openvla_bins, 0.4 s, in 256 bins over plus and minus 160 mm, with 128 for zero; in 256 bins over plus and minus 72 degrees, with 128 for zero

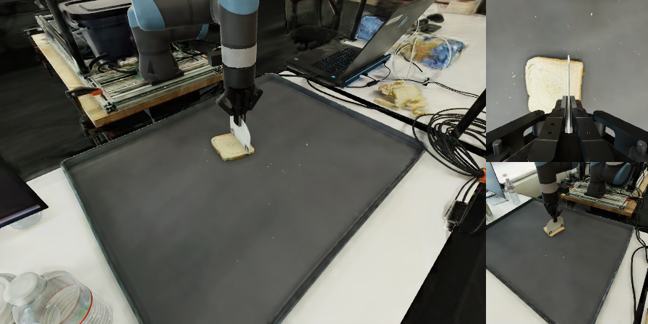R -9 -116 637, 0 70 71, 88 -34 33, 3. Camera 468, 1 -70 -72

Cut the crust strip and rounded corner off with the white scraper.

128 129 130 128 128 128 0
